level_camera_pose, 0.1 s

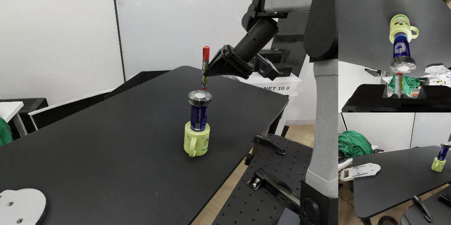R 111 245 588, -56 83 7, -14 -1 -99, 15. Camera 540, 0 55 83, 100 0 0
R528561397444583507486499401015

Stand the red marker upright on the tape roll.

R525560394444582508485499401000
